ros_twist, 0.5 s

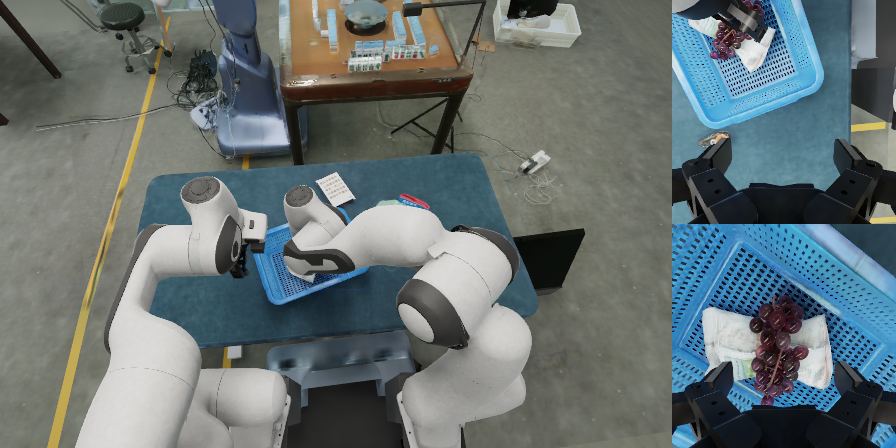R 424 94 133, 0 -1 -100, -82 57 0, 85. L 333 248 314, 2 -1 -100, -100 2 -3, 85. Camera -32 4 1146, 48 0 -88, -2 -100 -2

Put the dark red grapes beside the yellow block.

right_twist: {linear: {x: 0.004, y: -0.001, z: -0.047}, angular: {x: 0.00, y: 0.00, z: 0.00}}
right_gripper: {position: 0.085}
left_twist: {linear: {x: 0.000, y: 0.000, z: 0.000}, angular: {x: 0.00, y: 0.00, z: 0.00}}
left_gripper: {position: 0.085}
